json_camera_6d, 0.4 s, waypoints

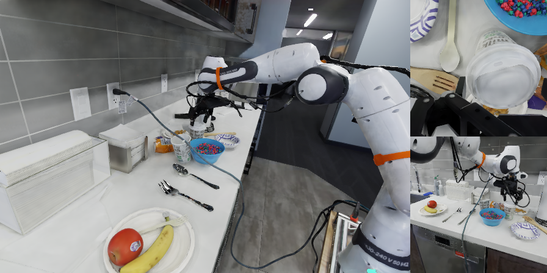R -35 -64 1037, -22 83 51, -72 21 -66, 89. Camera 491, 11 -91 -40
{"arm": {"position": [-0.035, -0.064, 1.037], "rotation": [0.657, 0.514, -0.552, -0.721, 0.211, -0.660], "gripper": 0.089}}

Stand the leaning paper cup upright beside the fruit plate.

{"arm": {"position": [-0.029, -0.094, 1.009], "rotation": [0.656, 0.512, -0.555, -0.721, 0.205, -0.663], "gripper": 0.089}}
